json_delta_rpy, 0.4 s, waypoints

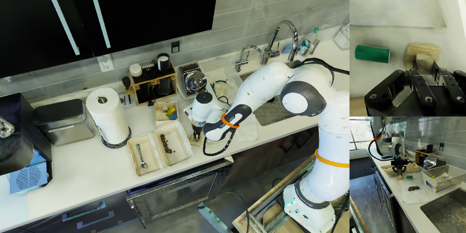R 533 176 39, 2 3 -100, -76 66 0, 30. Camera 74 634 1188, 46 -32 -83, -58 -82 0

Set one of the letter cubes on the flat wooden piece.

{"arm": {"position": {"x": -1.4, "y": -0.4, "z": 1.5}, "rotation": {"roll": -0.2, "pitch": -0.4, "yaw": 1.0}, "grip": 0.00}}
